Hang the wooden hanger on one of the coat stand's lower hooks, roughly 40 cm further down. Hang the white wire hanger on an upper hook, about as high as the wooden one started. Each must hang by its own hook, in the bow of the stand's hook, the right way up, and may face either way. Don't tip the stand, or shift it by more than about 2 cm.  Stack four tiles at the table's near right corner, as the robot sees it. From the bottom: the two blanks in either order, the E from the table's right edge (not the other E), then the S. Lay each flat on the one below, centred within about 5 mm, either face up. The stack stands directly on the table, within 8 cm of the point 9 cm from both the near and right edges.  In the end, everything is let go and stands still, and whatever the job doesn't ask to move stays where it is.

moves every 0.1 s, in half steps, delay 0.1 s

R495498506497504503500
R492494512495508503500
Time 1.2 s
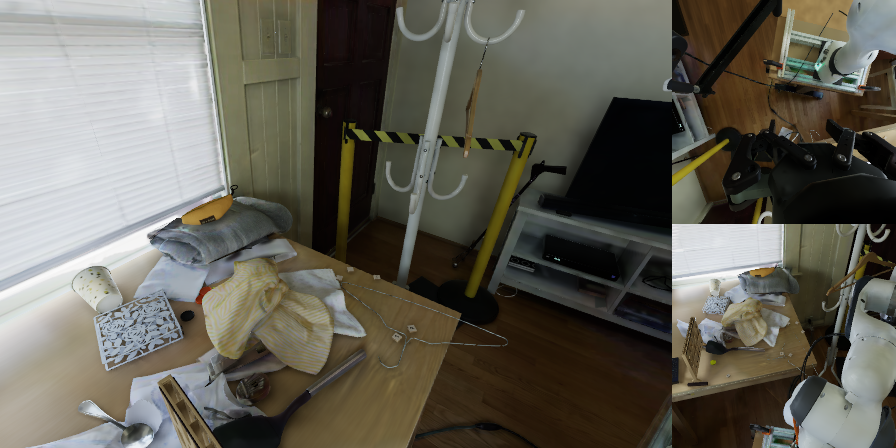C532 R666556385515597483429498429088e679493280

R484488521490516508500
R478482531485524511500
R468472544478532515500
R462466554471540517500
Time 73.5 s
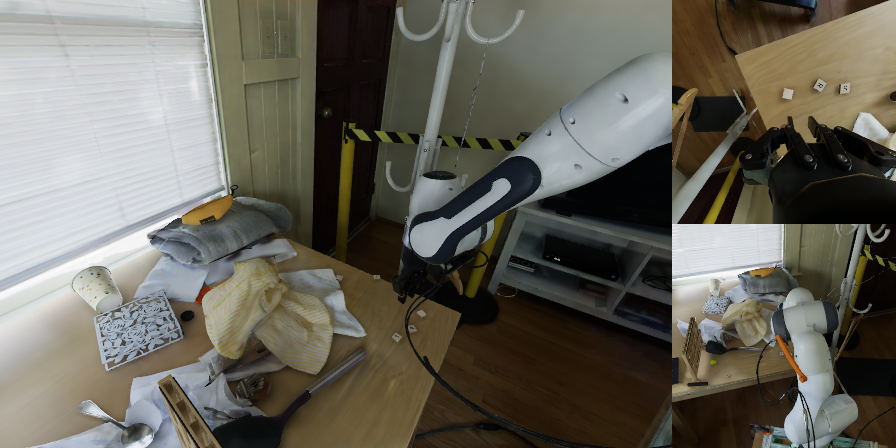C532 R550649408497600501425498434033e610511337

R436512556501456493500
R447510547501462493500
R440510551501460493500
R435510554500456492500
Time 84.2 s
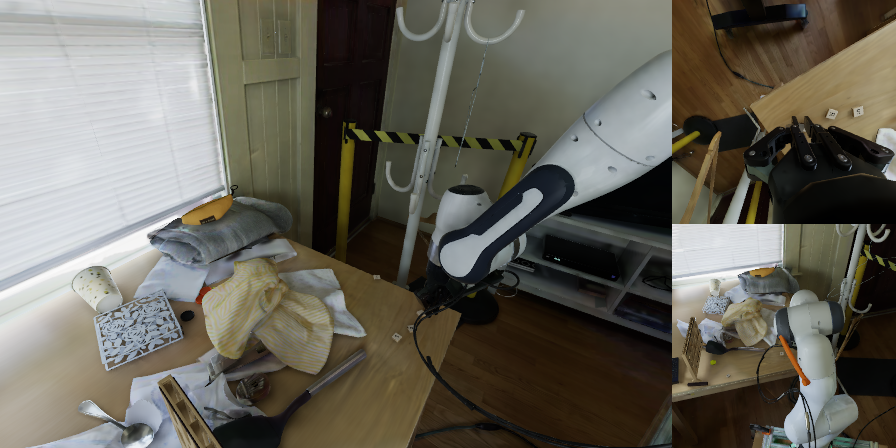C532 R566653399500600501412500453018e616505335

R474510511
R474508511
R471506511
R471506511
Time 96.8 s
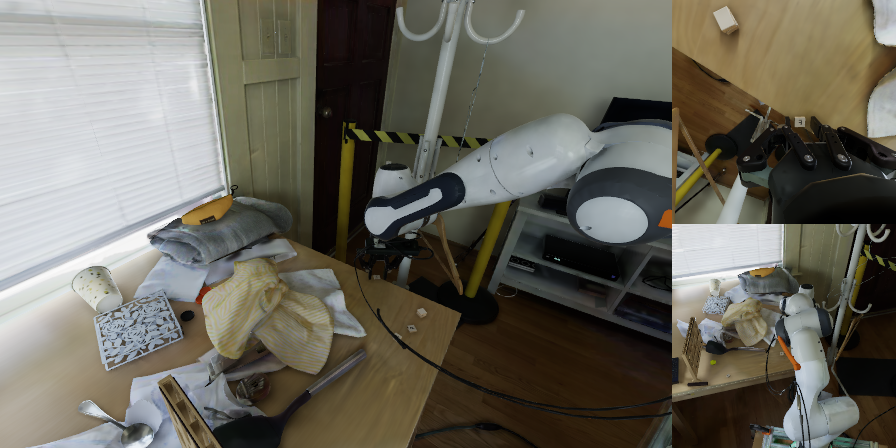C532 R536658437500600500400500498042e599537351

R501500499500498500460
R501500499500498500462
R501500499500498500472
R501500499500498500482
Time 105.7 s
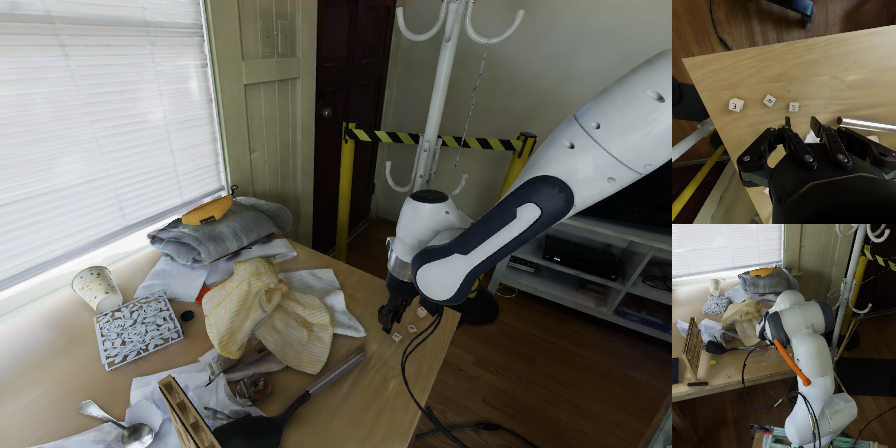C532 R538650384495600503435499424041e611507330

hold
hold
hold
hold
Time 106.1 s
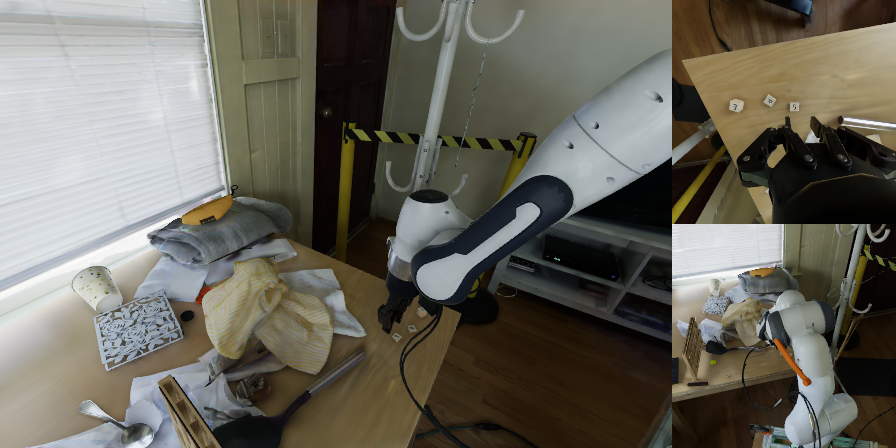C532 R538650384495600503434499425041e611507331

R505506497499500499500
R510514495
R515522495497500495500
R518528492497500495500
R514522494
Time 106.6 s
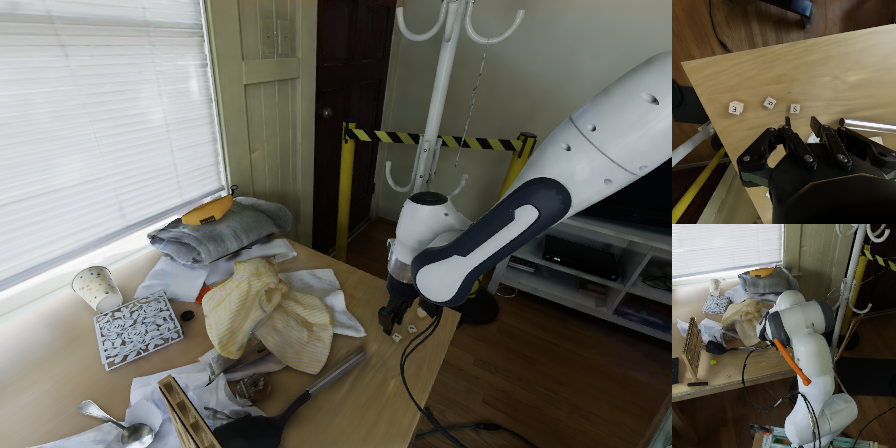C532 R539651384496600502433499425041e610508331

R514520494
R512516495498500496500
R512514495
R512516495
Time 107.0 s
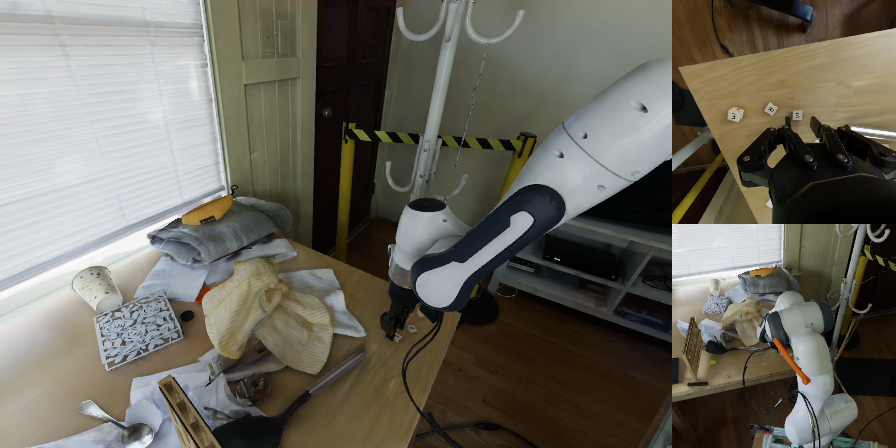C532 R541655383498600501433500426041e609509332

R512516495498500496500
R512518495
R511514497
R507508498
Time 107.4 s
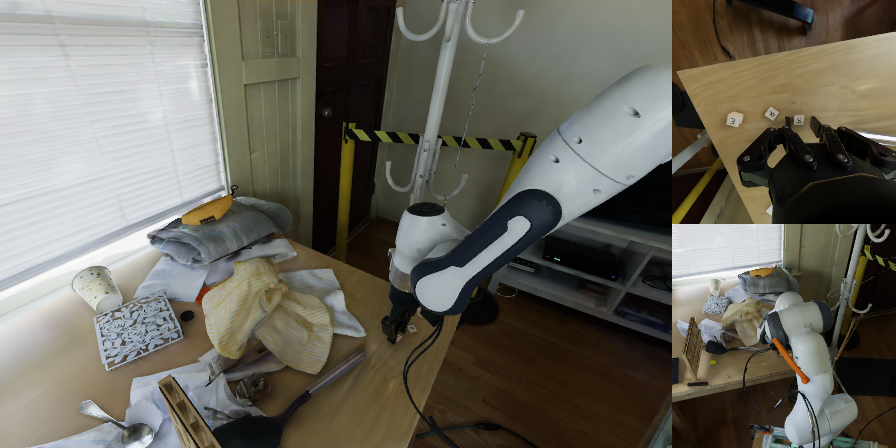C532 R542657383500600500433500426041e608510332

R506504500
hold
hold
hold
R501500499500500500460
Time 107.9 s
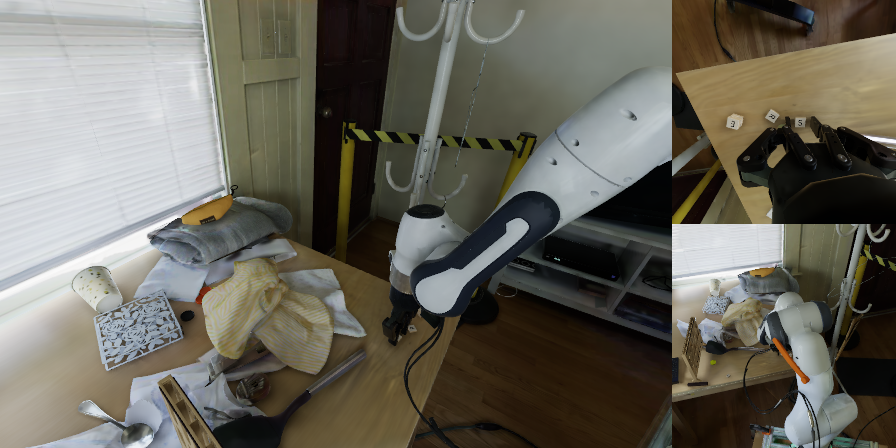C532 R542658383500600500433500426041e608510332

R501500499500500500460
R501500499500500500462
R501500499500500500472
R501500499500500500483
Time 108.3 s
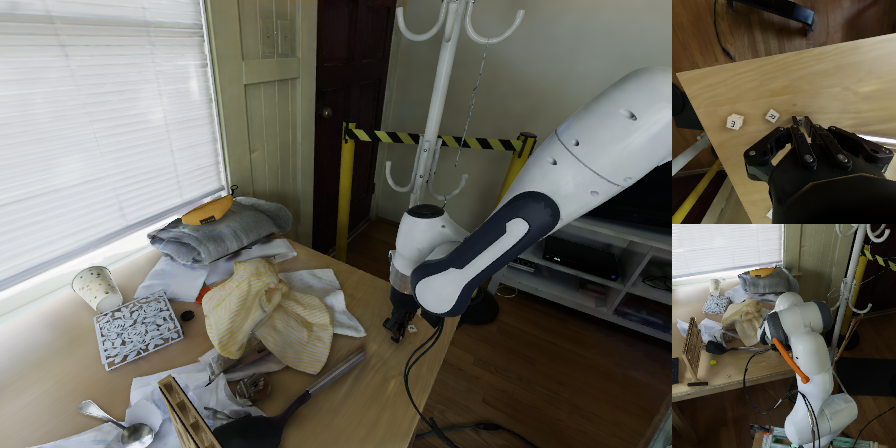C532 R542658383500600500433500426018e608510332

R501500499500500500483
R501500499500500500483
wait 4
R501476499
R501452499
R516426515500508500490
R534406528499516499490
R560420544497524497490
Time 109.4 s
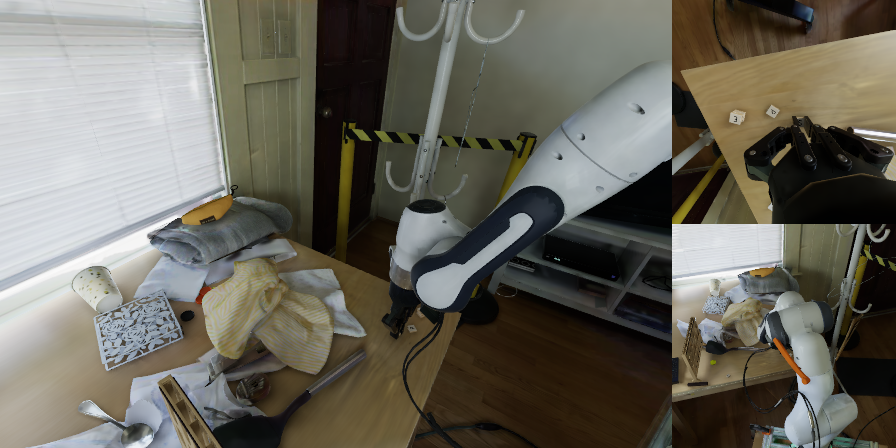C532 R542654384499600501432500427017e610508332

R575442554497530497490
R578468551497530497490
R576484550496530496490
R567492542494528497490
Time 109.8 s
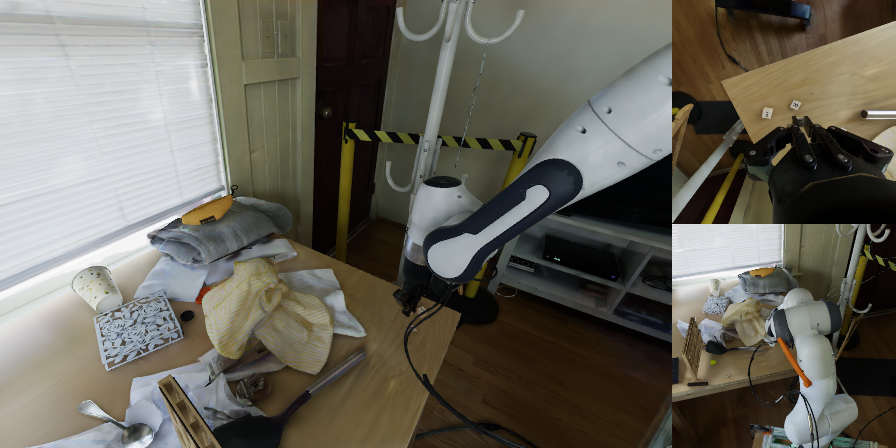C532 R551646394499600502422501437017e616504332

R554492535496526499490
R542490525496522499490
R529496515494518500490
R519504506494514500490
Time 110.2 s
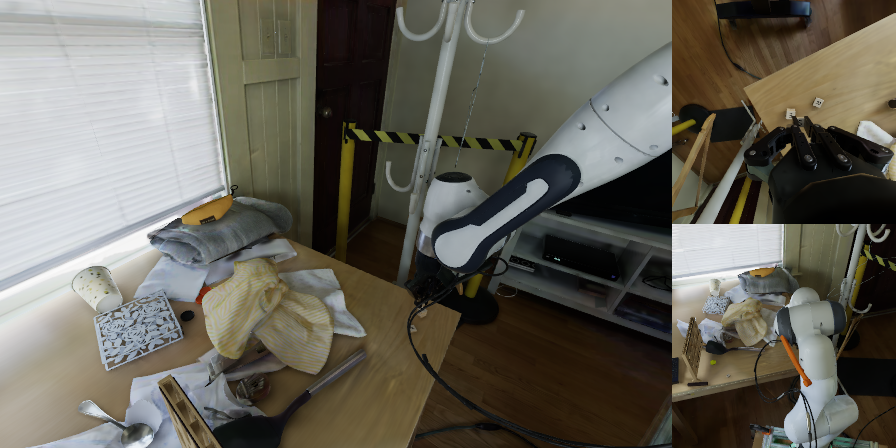C532 R559647401501600502416502446017e617504334

R514510502496512502490
R510512501496510502490
R506512503496508502490
R502514504497506503490
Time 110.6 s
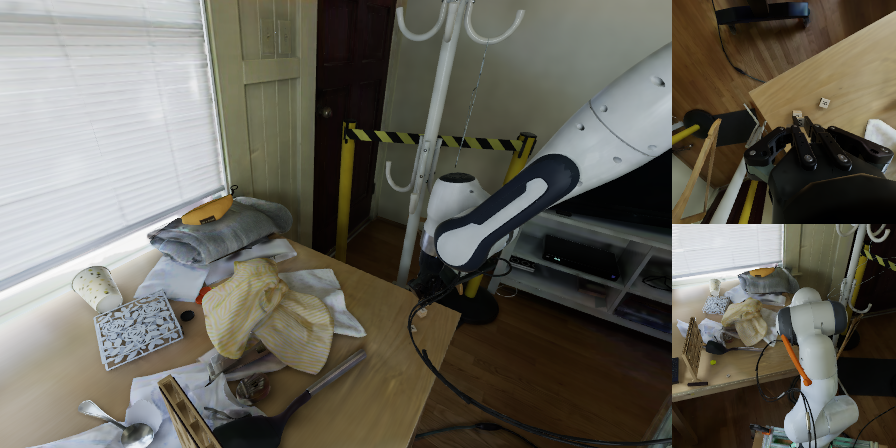C532 R562648402501600501413502450017e618504335

R497518503497504503490
R495520503
R493518502
R492512500
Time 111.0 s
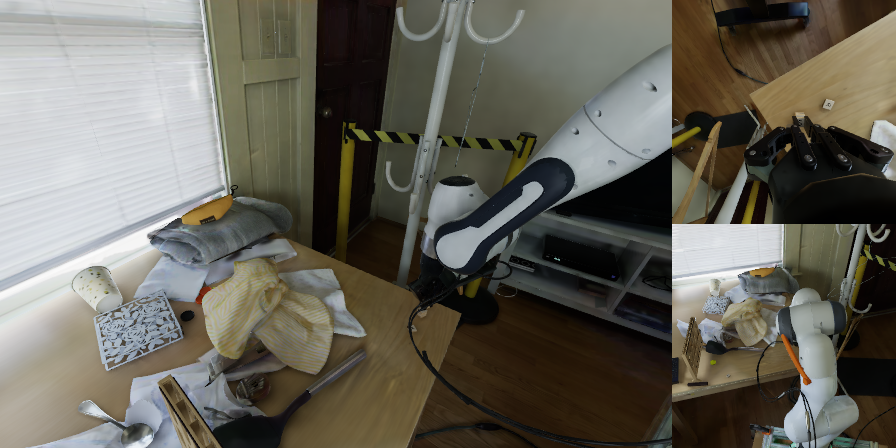C532 R563650402502600501413502451017e617505336

R490506502
R490502502
R489500503
R489500503
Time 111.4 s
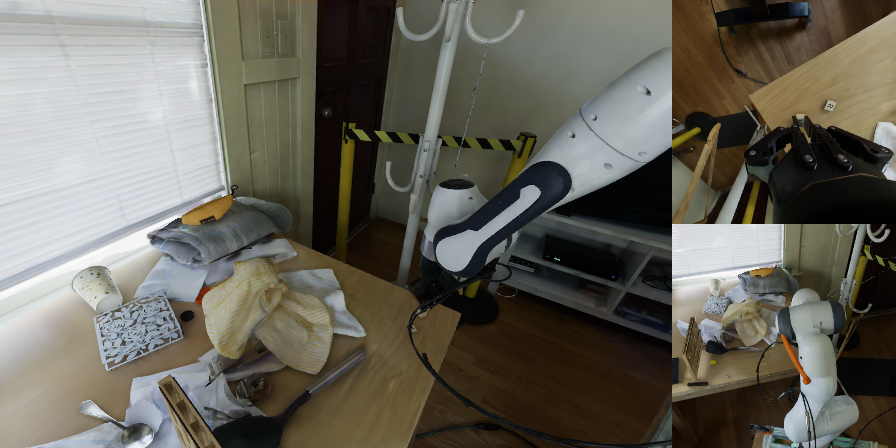C532 R563652402502600501413502452017e616506336

R492500503
R493500505
R496500504
hold
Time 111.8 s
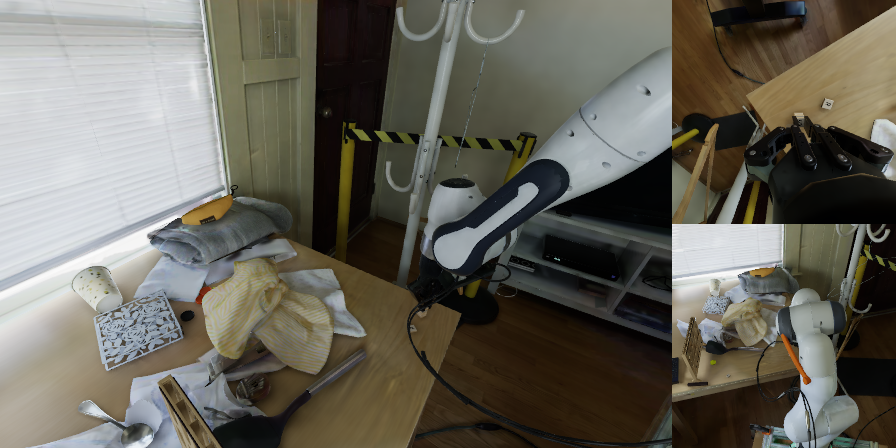C532 R562651402500600500412500452017e616506337

hold
hold
hold
hold
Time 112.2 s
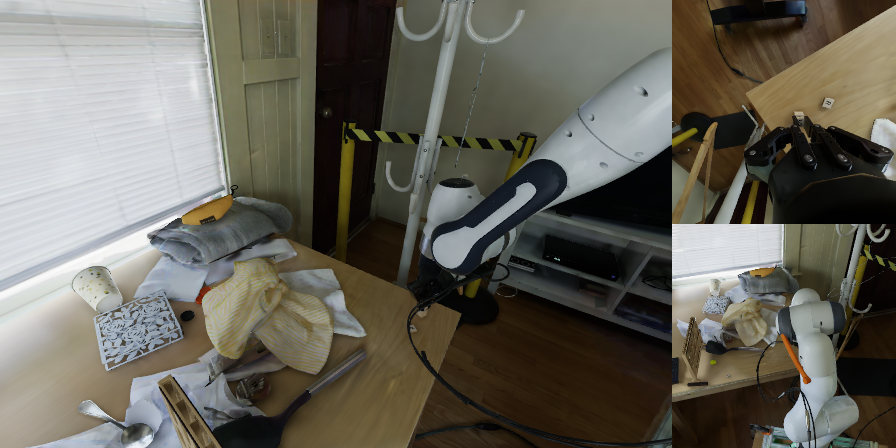C532 R562652403500600500412500452017e616506337

hold
R501500499500502500523
R501500499500502500523
R501500499500500500523
R501500499500500500514
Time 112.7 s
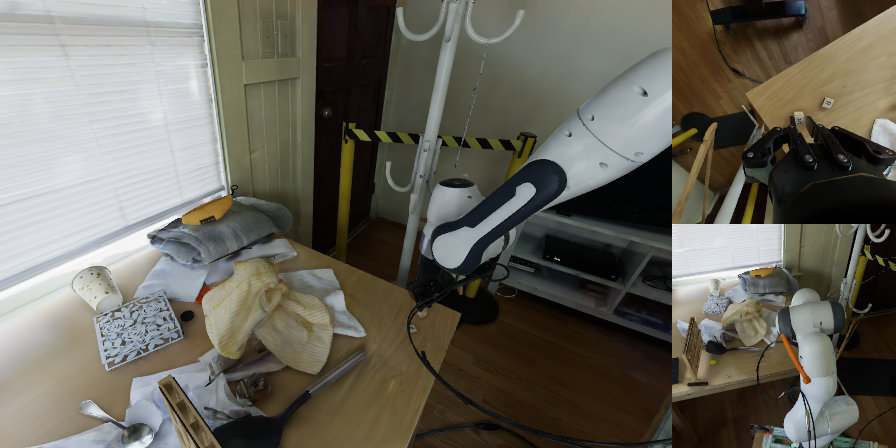C532 R562652403500600500412500452031e616506337

R501500499500500500505
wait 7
R501482499
R501464499
R501432499
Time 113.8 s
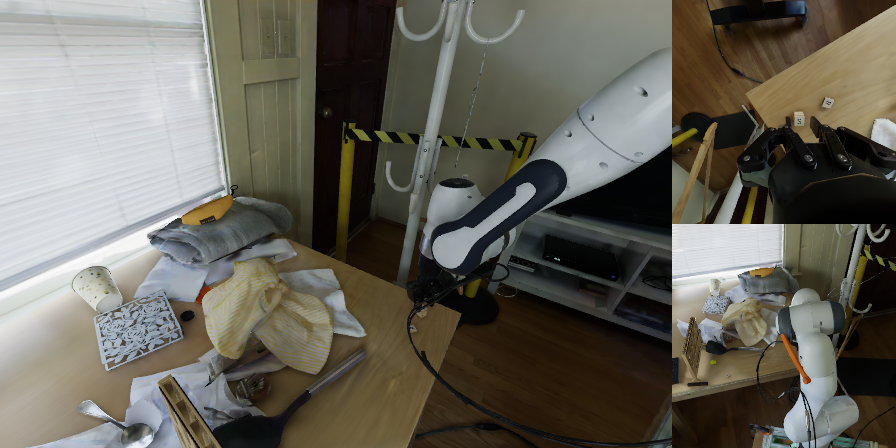C532 R562651403500600500412500452040e616506337

R503404497
R505394497
R508396497
R511426494
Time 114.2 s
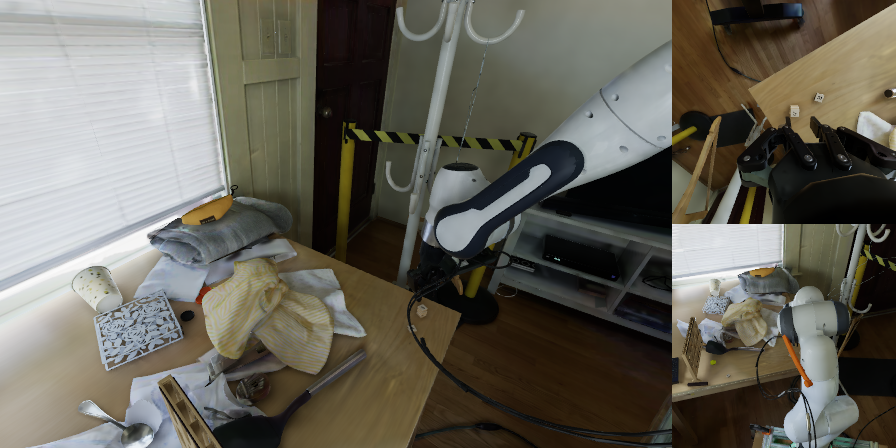C532 R561641403498600499413498451040e620502334

R512456492503502494500
R515480492501504493500
R515494492501504493500
R515496495501504493500
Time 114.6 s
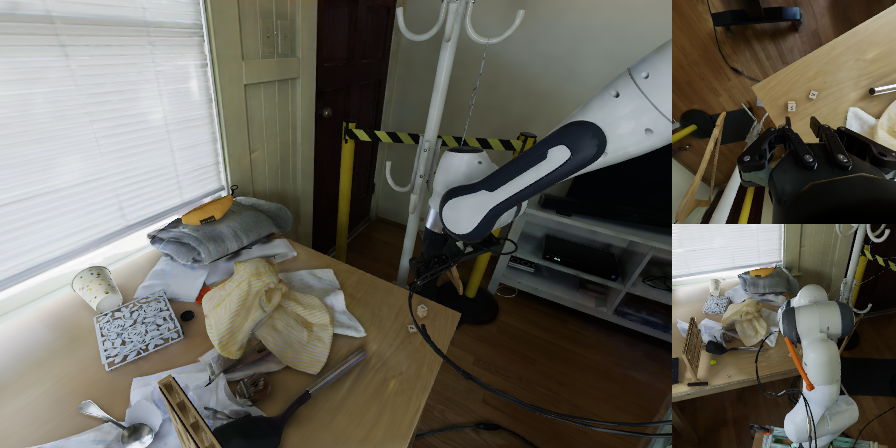C532 R560635403497600499413497451040e624499332

R514494496503504494500
R511494497503502494500
R505492497
R503492497
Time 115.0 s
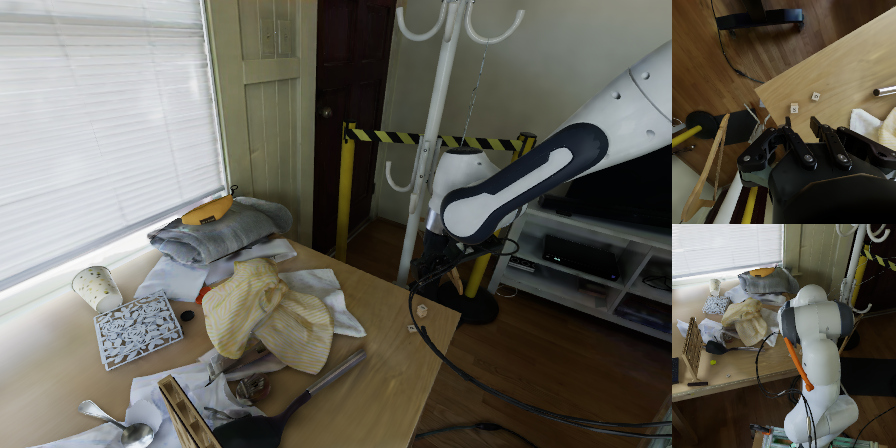C532 R562635403500600500412500452040e624499332

R501494499
hold
hold
hold
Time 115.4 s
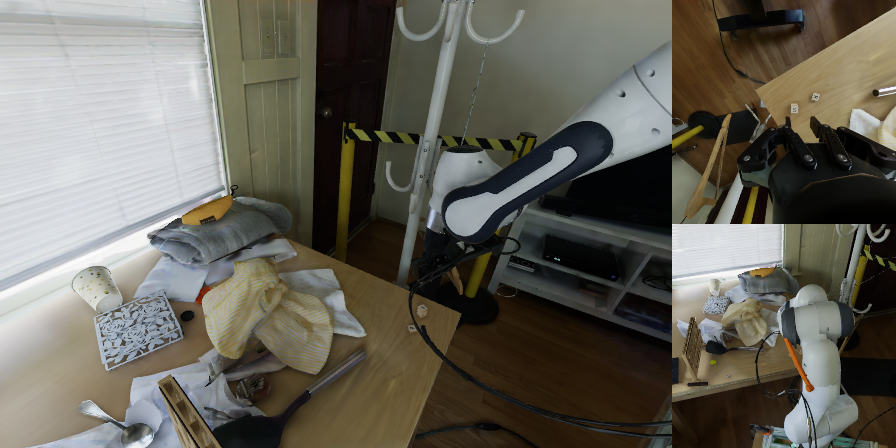C532 R562634403501600500412500452040e625498331

hold
hold
hold
hold
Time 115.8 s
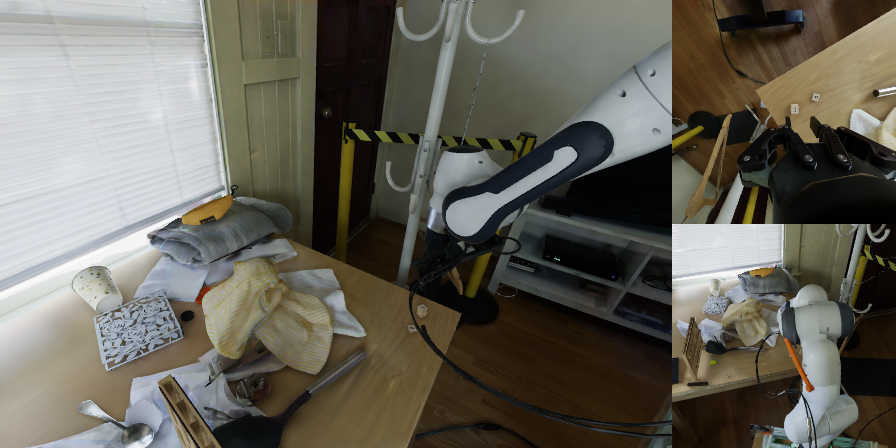C532 R562634403501600500412500452040e625498331

hold
hold
hold
hold
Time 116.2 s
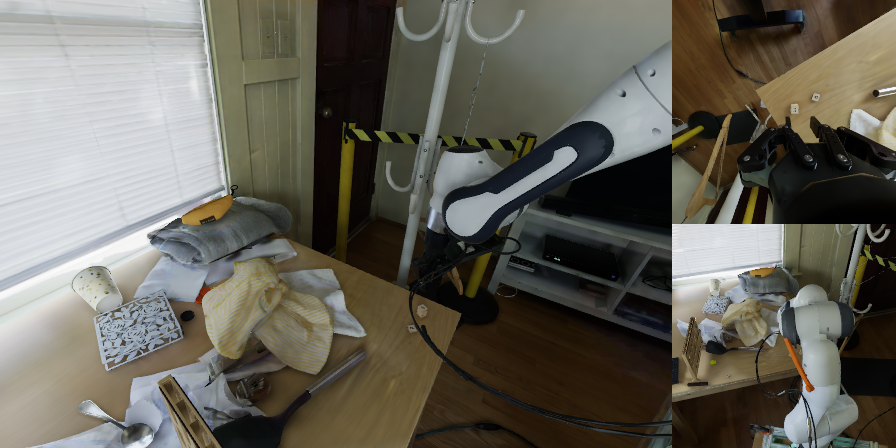C532 R562634403501600500412500452040e625498331

hold
hold
hold
hold
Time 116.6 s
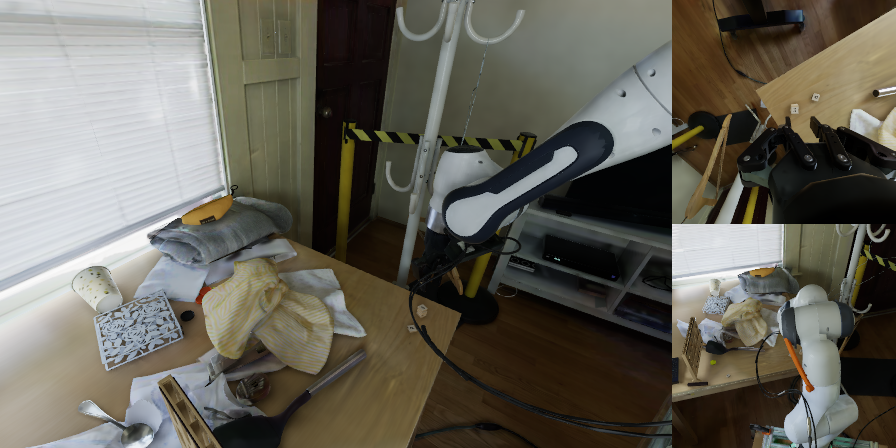C532 R562634403501600500412500452040e625498331

done
